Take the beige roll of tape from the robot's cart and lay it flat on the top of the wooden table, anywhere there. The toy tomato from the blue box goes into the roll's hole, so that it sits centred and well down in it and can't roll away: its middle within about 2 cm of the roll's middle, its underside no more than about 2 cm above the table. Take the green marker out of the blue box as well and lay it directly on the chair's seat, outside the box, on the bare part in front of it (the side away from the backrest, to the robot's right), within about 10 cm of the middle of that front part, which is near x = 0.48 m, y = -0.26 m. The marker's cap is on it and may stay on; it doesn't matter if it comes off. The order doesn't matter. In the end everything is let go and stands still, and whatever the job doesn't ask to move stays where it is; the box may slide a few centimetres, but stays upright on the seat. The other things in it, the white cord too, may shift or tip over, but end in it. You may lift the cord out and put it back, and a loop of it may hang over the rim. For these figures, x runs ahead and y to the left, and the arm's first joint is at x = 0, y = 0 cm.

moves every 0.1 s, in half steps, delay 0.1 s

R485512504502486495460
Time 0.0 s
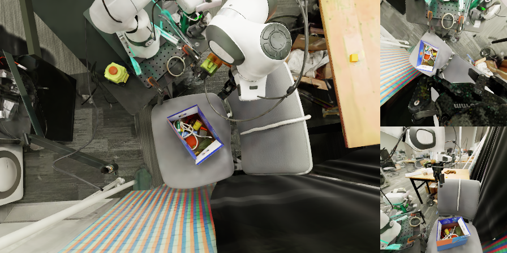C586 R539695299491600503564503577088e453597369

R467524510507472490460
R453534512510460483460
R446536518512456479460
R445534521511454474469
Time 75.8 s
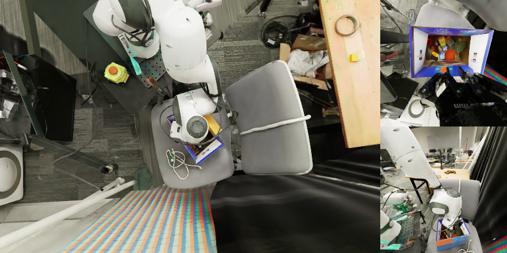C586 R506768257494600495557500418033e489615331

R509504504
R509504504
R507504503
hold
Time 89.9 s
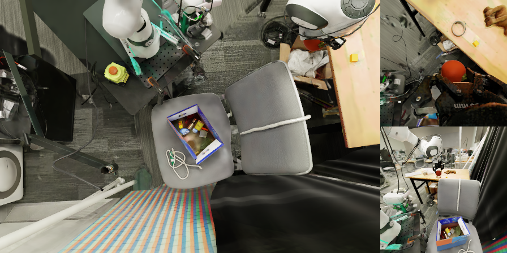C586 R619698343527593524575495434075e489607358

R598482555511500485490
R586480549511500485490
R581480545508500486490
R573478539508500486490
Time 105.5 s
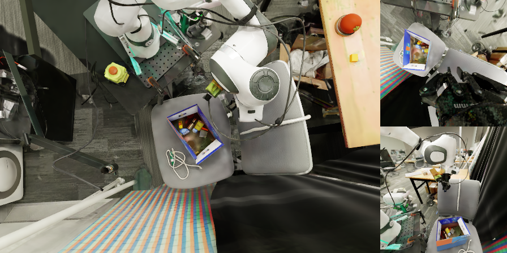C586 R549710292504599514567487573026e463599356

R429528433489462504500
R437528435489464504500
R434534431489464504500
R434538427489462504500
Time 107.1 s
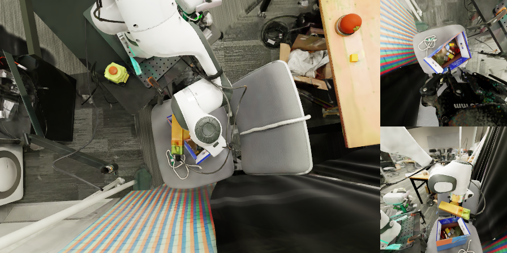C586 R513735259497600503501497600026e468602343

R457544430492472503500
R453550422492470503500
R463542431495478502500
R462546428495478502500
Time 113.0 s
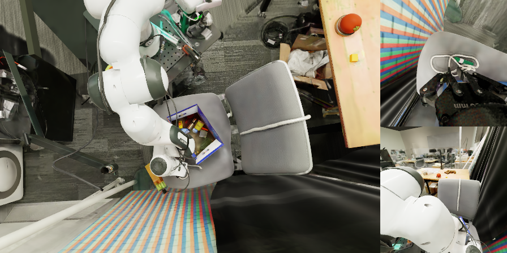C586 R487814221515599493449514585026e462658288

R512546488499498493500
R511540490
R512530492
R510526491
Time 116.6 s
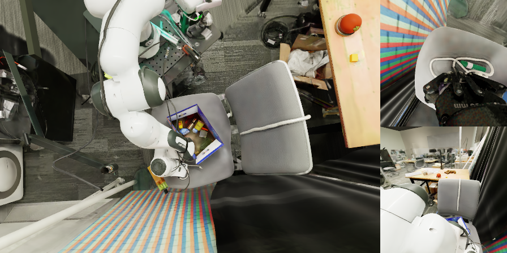C586 R489825219519598492449517584006e459670286

hold
hold
hold
hold
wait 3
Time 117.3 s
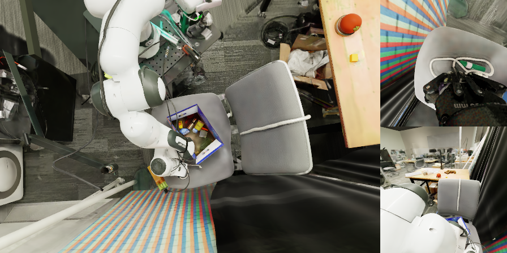C586 R489825219519598492449517584006e459669286

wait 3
R501478498
R501454498
R501432494491502505495
R501418494482504512495
R500412491472506518495
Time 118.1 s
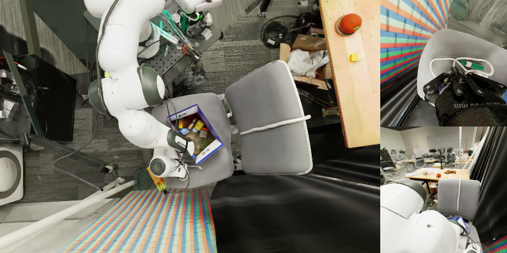C586 R489819218519598489448519583006e460665287

R500410496466510527495
R501388503481514524495
R500366509496516518495
R499342513508520512495
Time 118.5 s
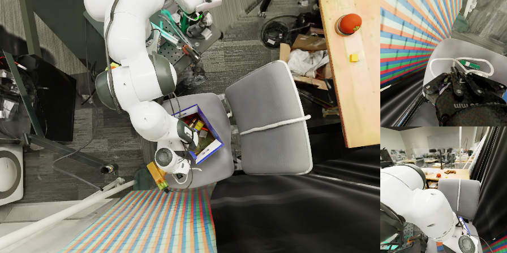C586 R488807216508597476448525582006e469653291

R490330517516522507495
R489328535521524507495
R494332548524524506495
R505342568521524507495
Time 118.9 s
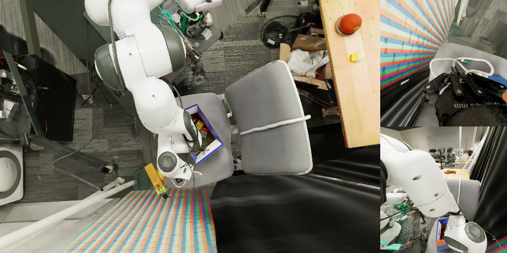C586 R487783216502598481454518587006e476635302

R514352583520522509495
R516360592518522513495
R516362597516522514495
R516362597516524514495
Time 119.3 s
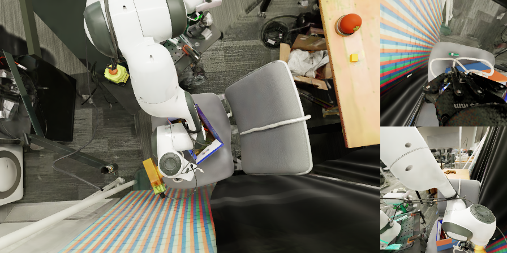C586 R488762226497600491462507592006e476619317

R514362596516524514495
R512386595519524511495
R514412592522524510495
R511438579523520508495
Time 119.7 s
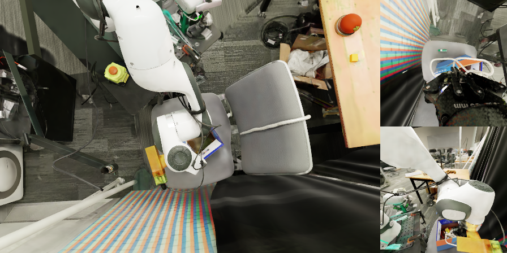C586 R491744241492600502472496596006e472608331

R513478574527520508495
R517510571532520506495
R518522552527518503495
R525538546528518501495
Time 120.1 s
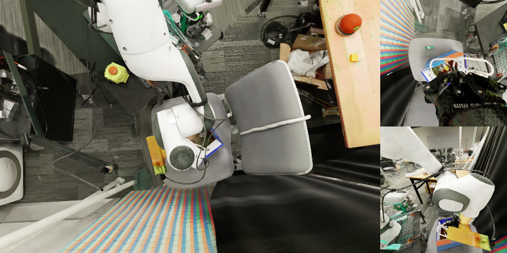C586 R492740255492598518480481596006e470606335

R531552544532518501495
R529552537530516500495
R529558533533514499495
R530558526531512499495
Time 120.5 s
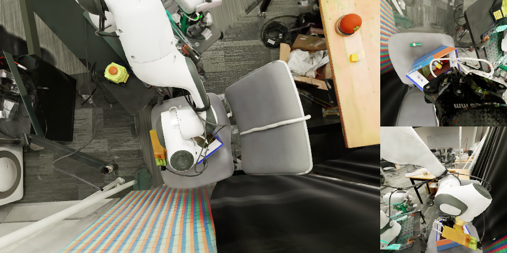C586 R495747266495594533487466593006e472608332

R530554522531512499495
R524540506522508499495
R523534502520506500495
R522528499518506499495
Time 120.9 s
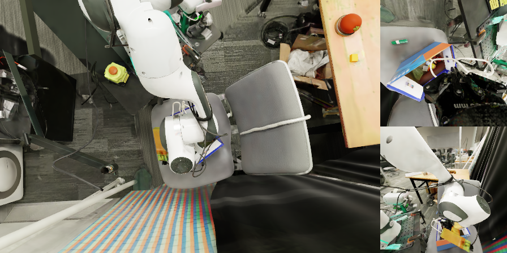C586 R497754272498589545491455589006e476612326

R524524500516506498495
R521522496514506498495
R519520496513504499495
R518518493512504499495
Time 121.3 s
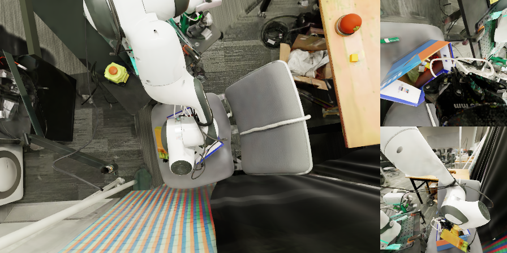C586 R498758276500585552493448585006e478615323

R518516493512504499495
R518516493512504499495
R518516493511504500495
R516514488509502500495
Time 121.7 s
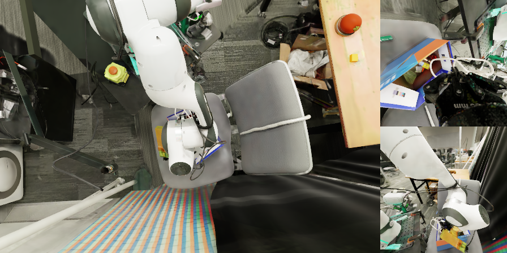C586 R499759278502583556494444583006e479617321

R515510485506502501495
R515506481
R513504480
R513502480
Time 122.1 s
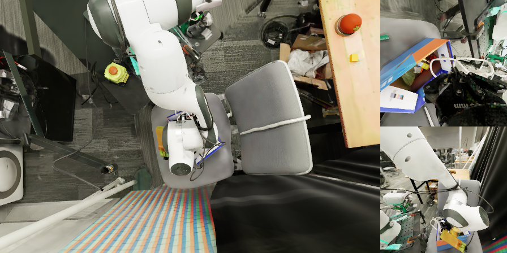C586 R499761279502582558495443582006e479618320

R513504482
R513504482
R508504486
R506504492
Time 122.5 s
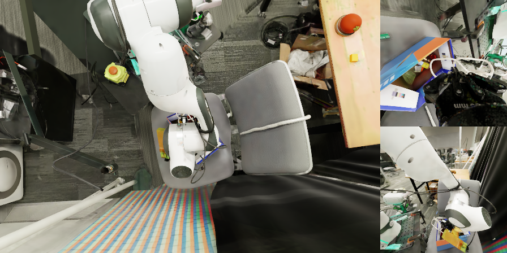C586 R501761277503581559494442581006e480619318

R502502496
hold
R499496502
R499496502
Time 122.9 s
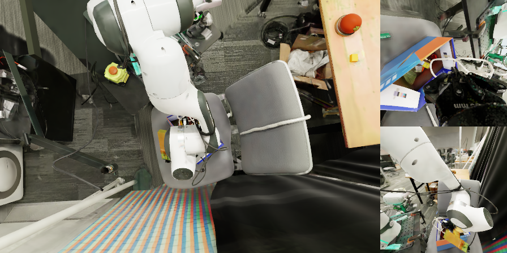C586 R501762276502581559494441581006e481621317

R499496502
R499496502
R499496502
R499496502
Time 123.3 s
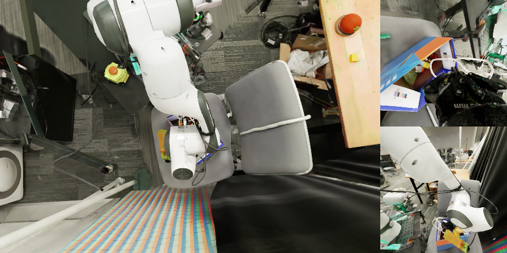C586 R501762276502581559495441581006e481621317

R499496502
R499496502
R505524498502496510495
R511554496505492518495
R513580490508488526495
R512602479507482529495
R512616468502478529495
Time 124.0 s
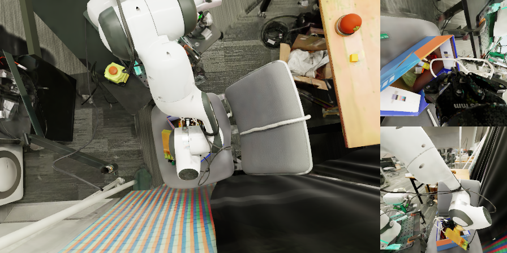C586 R504766276498580561498439580006e483625315

R508604466499480526495
R510598454491476516495
R512594444481472504495
R508572449482476501495
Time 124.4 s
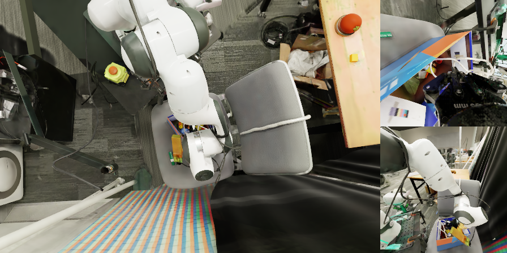C586 R506779273486579560497440580006e491636309

R507564450475472491495
R506562448471468483495
R506560448464464477495
R500558456461462478495
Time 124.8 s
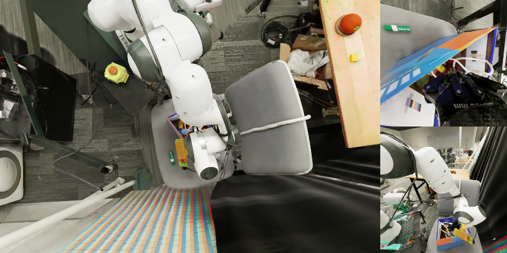C586 R510787266486587548486450586006e493640308

R495552467459464479495
R490546474458464481495
R487540485455468484495
R484534493451474487495
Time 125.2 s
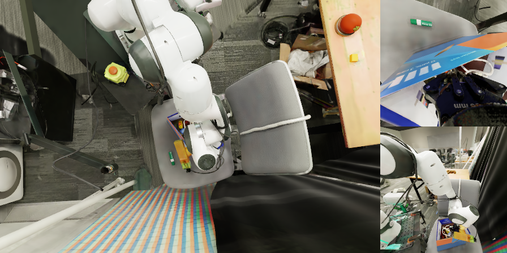C586 R511796259490596528470471591006e494640308

R479534508450480495495
R476532520455484502495
R477528527462488507495
R481526524470492513495
